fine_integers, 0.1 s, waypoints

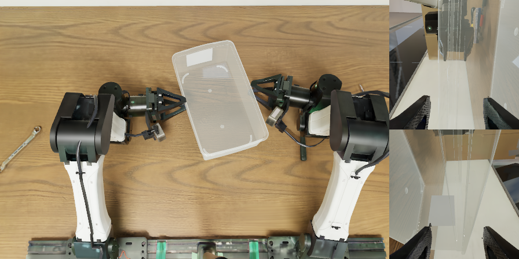R 421 -132 91, 24 97 -1, 3 0 100, 44. L 377 65 88, 6 -100 0, -1 0 -100, 45. Camera 26 35 898, 32 -1 -95, -1 -100 0
42103,-13208,9090,2821,21112,21004,4441,37687,6471,8788,-688,21978,-21959,4507

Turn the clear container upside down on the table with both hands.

41951,-13113,9396,2653,21135,21031,4394,37730,6457,8777,-757,21942,-21937,4385
